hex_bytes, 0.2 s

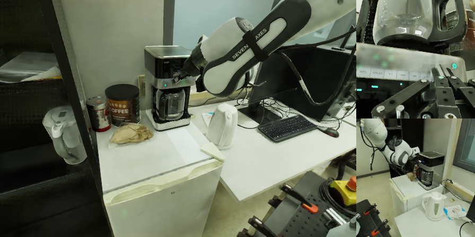R 6 261 679, -50 69 53, -73 0 -68, 0. Camera 659, 4 55 84, 100 -7 0

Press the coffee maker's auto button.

800800800800800800FFF
